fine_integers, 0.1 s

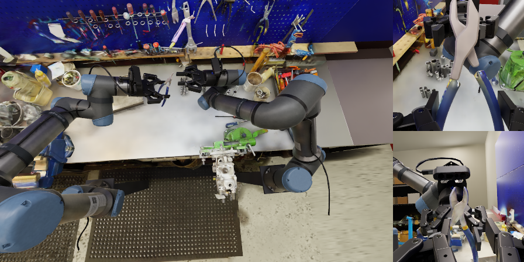R 477 2 381, -9 97 21, 99 10 -3, 44. L 454 64 336, 14 -88 -45, -99 -16 0, 68. Camera 68 -29 995, 26 -4 -96, -8 -100 2
47729,229,38132,-10027,-10713,-12023,4366,45434,6441,33615,16912,-14340,10337,6758

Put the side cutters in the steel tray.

51614,-3662,38884,-11881,-9397,-13647,4331,46401,11863,33736,18576,-13937,9744,2715
